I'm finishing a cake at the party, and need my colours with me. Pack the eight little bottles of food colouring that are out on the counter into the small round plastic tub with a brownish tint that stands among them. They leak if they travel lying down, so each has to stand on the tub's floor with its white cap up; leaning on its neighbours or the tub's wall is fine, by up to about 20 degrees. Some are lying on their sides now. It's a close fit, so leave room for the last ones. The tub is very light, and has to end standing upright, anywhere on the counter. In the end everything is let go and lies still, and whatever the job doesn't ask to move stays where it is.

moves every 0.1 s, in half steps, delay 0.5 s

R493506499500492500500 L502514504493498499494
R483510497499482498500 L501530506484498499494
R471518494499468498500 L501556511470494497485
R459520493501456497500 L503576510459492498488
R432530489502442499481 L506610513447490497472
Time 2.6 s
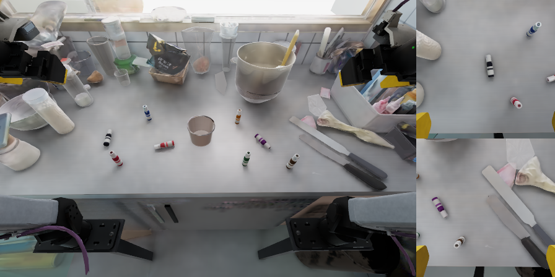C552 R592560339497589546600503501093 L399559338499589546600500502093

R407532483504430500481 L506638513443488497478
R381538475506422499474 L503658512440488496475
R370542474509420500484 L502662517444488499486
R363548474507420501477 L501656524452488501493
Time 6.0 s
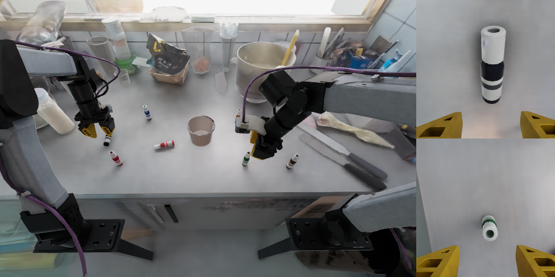C552 R533611324463593502512502599042 L400626348504596472599500516042

R499504507 L502516504
R501502506 L504516503
R502504504 L504514503
R504502503 L504514503
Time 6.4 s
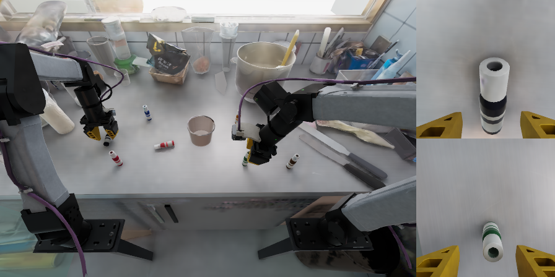C552 R531617325463593502511502599042 L400631350504596472599500516042

R504502503 L503514501
R504502503 L503510501
R504502503 L503506501
R503502501
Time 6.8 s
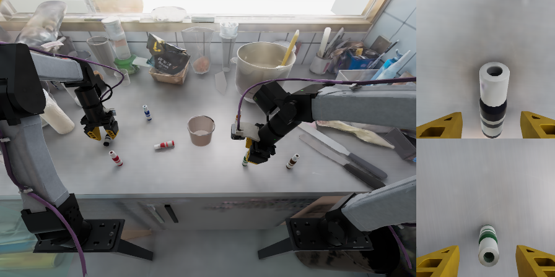C552 R531617325462593503512501599042 L400632351504596473599500516042

R503502501
hold
hold
hold
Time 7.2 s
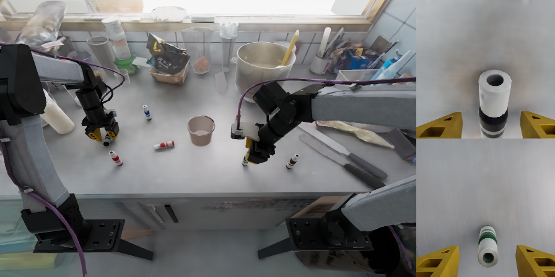C552 R531617325462593503513502599042 L400633351504596474599500516042

R503500501502500499467 L502498499500500500467
R501500502502500499467 L502498499500500500467
R501498502502500499483 L502496499500500500483
R500498500502500499494 L500496500500500500491
R500488500500500500494 L499486498500500500491
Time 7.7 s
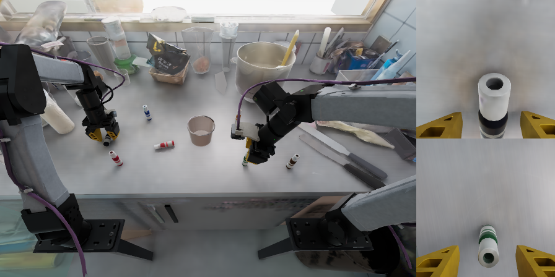C552 R531617325463593503514502599042 L400634351504596474599500515042

R501480502500500500494 L499478498500500500491
R501450502 L499448498
R500420500 L499418498
R480374514503506501490 L517410494502480499490
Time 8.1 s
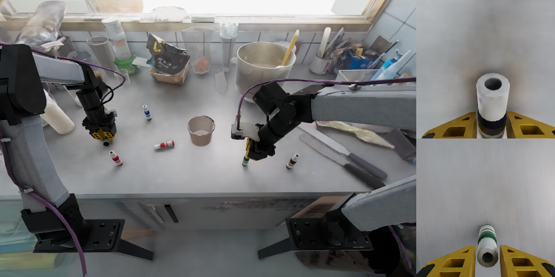C552 R531617325463593504514502599015 L400634351504596474599500515018

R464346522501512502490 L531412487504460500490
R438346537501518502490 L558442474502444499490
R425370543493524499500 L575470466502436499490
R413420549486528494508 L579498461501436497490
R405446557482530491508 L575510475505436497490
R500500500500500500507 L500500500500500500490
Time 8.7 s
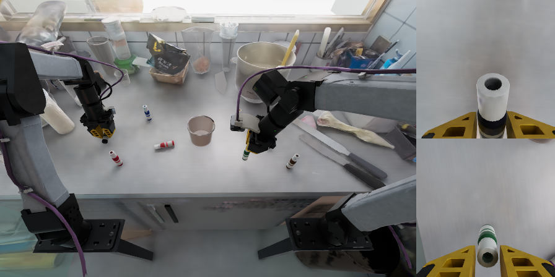C552 R529607328463593506515500599015 L401629351505596473598501519019

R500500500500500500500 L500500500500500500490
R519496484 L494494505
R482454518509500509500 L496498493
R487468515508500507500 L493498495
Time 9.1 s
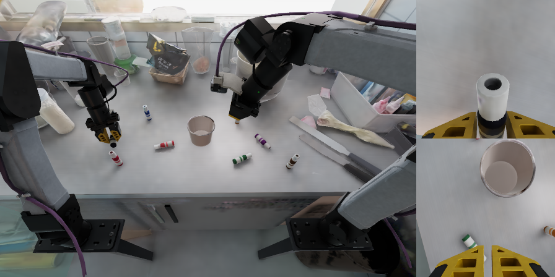C552 R512585339460591512523497597004 L412628343511595470590503543019

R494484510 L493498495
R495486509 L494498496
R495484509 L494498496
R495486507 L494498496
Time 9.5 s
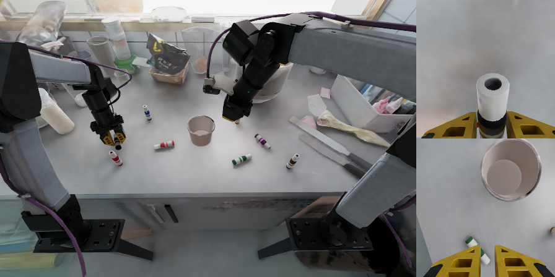C552 R511587339463592510525499597007 L414629343513595471589502546019

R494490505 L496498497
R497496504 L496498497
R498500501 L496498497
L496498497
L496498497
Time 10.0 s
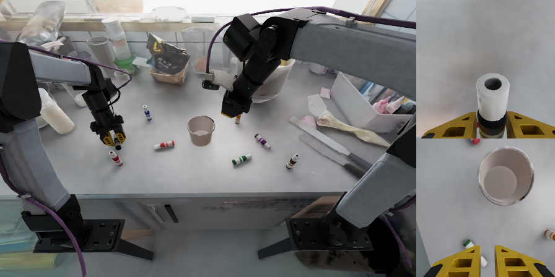C552 R510585340461591512525498597007 L414629343513595471589502546019

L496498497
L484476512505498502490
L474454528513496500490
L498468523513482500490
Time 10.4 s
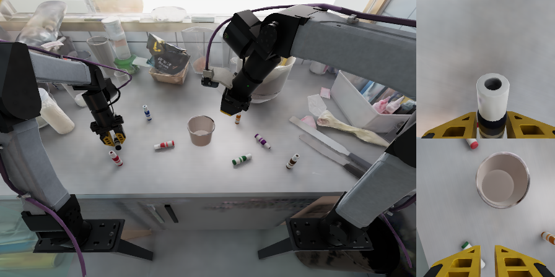C552 R509584341461591513525497597007 L414629343513595471589502546019

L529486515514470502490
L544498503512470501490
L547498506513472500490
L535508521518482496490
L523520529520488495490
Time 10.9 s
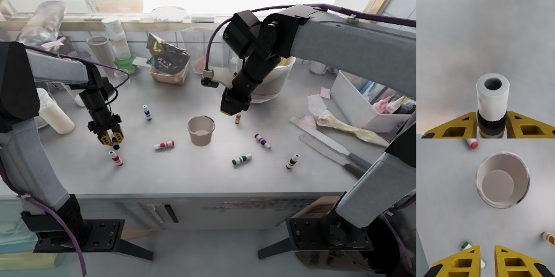C552 R509584341461591513525497597007 L412628343513595471587503549019

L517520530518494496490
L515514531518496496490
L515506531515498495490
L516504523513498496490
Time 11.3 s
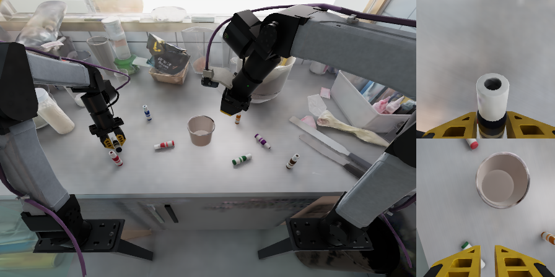C552 R509584341461591513525497597007 L415630340514595470580507559019

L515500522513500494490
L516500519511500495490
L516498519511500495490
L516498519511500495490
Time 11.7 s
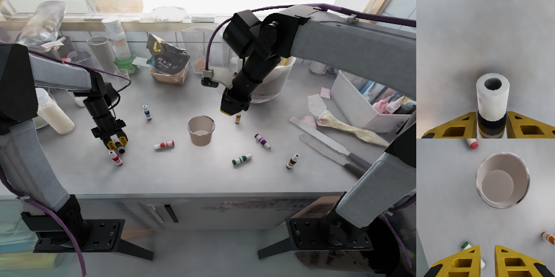C552 R509584341461591513525497597007 L415633341514595474578506562019

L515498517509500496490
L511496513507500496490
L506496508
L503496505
